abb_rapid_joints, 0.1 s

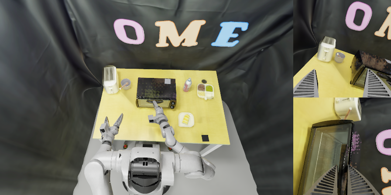R joints -77 -39 -44 -129 -73 -38 29, 534 -48 201, 88 27 -39, 37 11 92, 21. L joints 141 -16 -10 -167 -18 31 -11, 359 252 301, 93 -2 -36, 10 -94 32, 119. Camera -118 -12 1451, 49 2 -87, 3 -100 -1
T_ROB_R: MoveAbsJ [-77.2,-38.8,-44.1,-129.4,-72.7,-37.6,29.1], vmax, fine, tool0;
T_ROB_R: g_MoveTo 21.5;
T_ROB_L: MoveAbsJ [140.6,-16.3,-9.6,-166.6,-18.0,30.5,-10.8], vmax, fine, tool0;
T_ROB_L: g_MoveTo 118.9;

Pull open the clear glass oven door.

T_ROB_R: MoveAbsJ [-82.5,-39.5,-44.8,-128.0,-73.4,-37.8,18.6], vmax, fine, tool0;
T_ROB_R: g_MoveTo 15.1;
